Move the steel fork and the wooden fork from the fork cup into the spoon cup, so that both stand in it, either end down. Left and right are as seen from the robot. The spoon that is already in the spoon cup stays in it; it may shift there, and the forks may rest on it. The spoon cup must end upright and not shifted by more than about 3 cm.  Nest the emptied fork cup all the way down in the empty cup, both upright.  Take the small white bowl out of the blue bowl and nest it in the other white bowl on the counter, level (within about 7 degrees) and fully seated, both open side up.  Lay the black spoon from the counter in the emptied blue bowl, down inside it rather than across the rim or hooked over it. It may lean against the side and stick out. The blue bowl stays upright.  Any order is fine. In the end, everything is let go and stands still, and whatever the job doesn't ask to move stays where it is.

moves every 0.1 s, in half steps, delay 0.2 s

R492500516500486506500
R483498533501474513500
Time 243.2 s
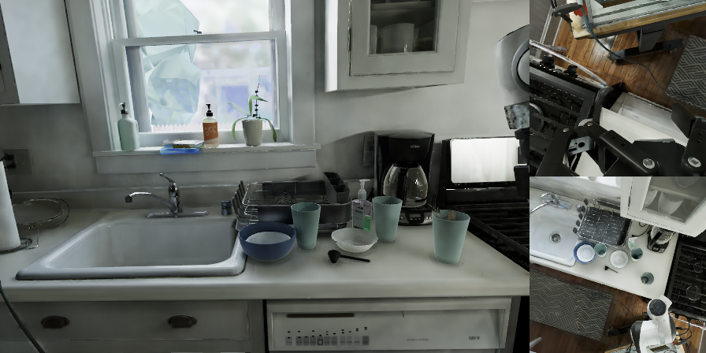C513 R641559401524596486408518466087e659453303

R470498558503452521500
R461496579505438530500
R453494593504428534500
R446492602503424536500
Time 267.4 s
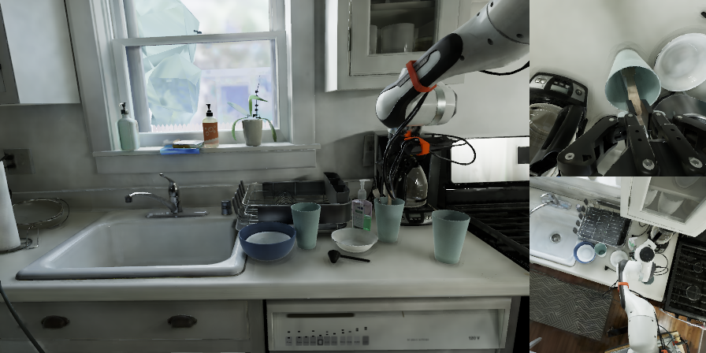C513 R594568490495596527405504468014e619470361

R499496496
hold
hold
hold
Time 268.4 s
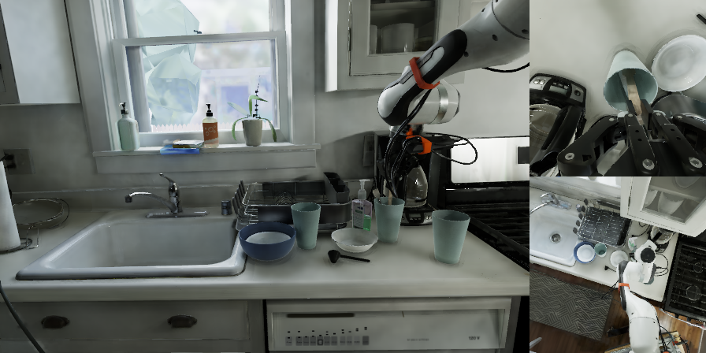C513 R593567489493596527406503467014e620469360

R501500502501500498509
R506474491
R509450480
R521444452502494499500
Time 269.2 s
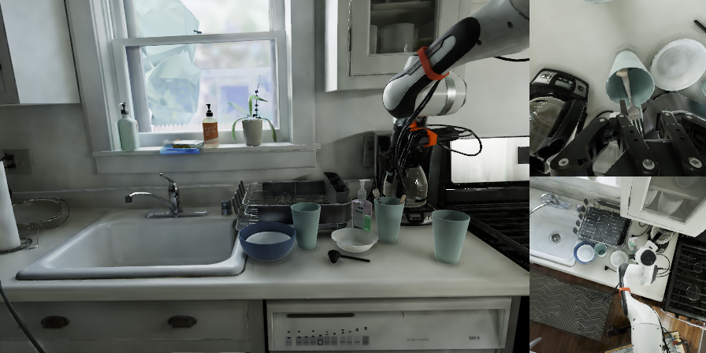C513 R596560484495595530408507463031e627463354

R563548316510476503500
R554544326509476506500
R544534340508478508500
R531520372506482510500
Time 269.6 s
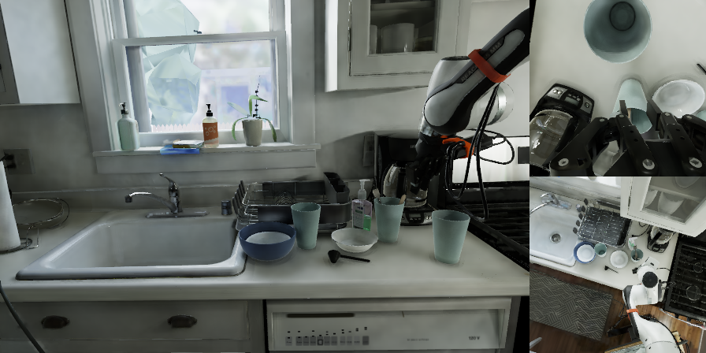C513 R606566466496594534412514454031e640456344

R528510402506488508500
R516498440504494507500
R509492467505498505500
R505488487
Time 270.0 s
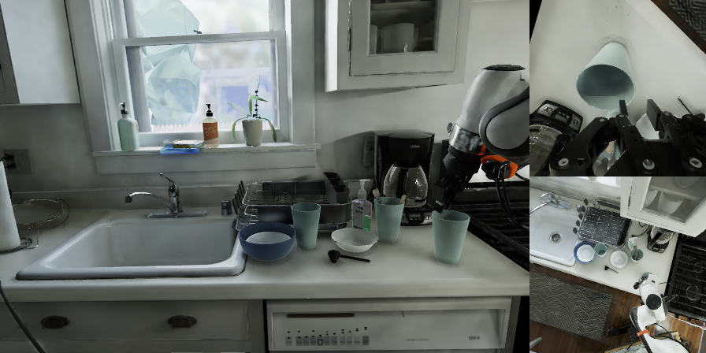C513 R611571448491593536417513446031e657452335

R505490497
R506492502
R508492502
R508494502
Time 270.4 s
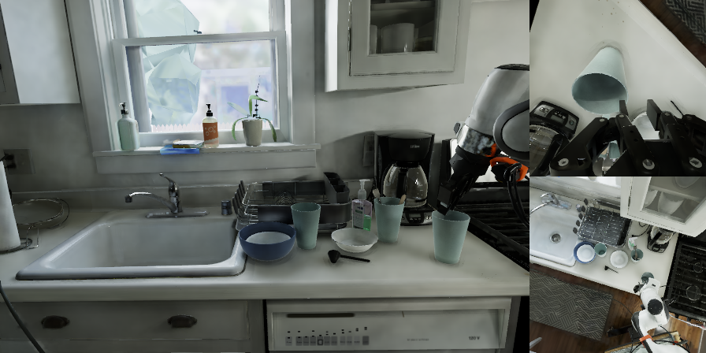C513 R611571445489592537418512444031e661452332

R506496502
hold
hold
hold
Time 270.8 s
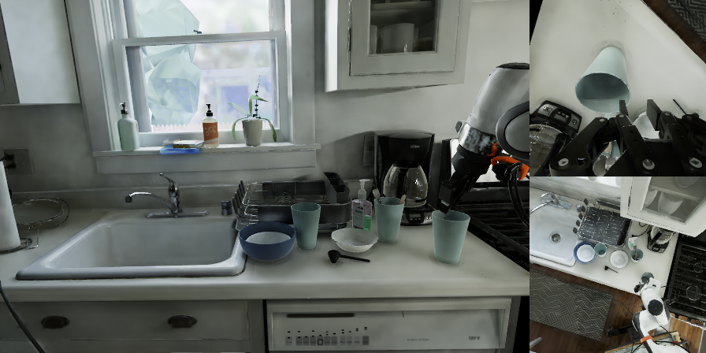C513 R612570446489592538417513446031e661452332

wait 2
R497518510
R497538518
R496552524
R497562528
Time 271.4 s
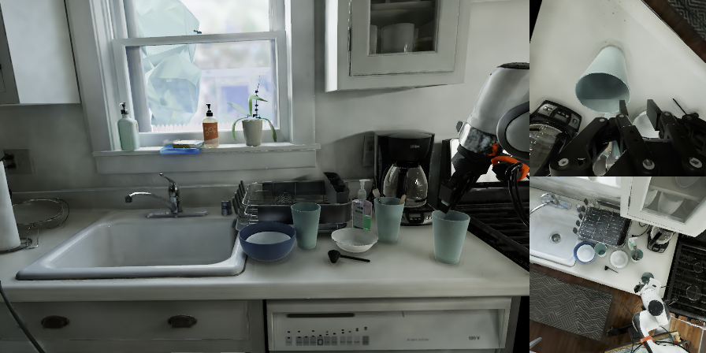C513 R612570445489592538417512446031e660452332

R494558530
R496552530
R497536528
R500520525
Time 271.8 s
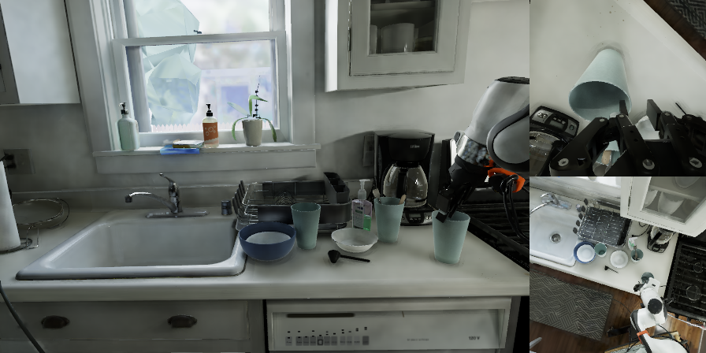C513 R611578447488592538416511446031e654453337

R502508523
R502502523
R501500521
R501500521
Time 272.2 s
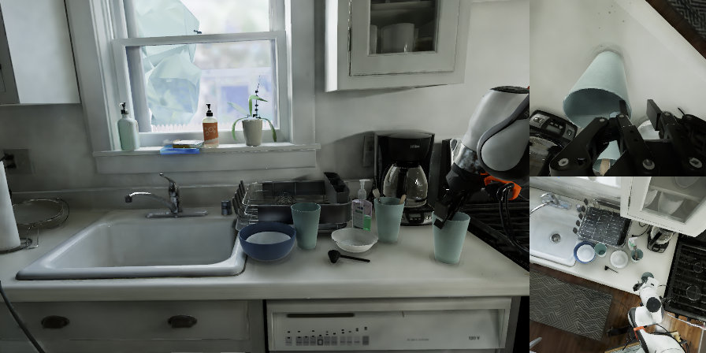C513 R611581447488592537417511446031e649453339

R500500516
R499502512
R500502506
hold
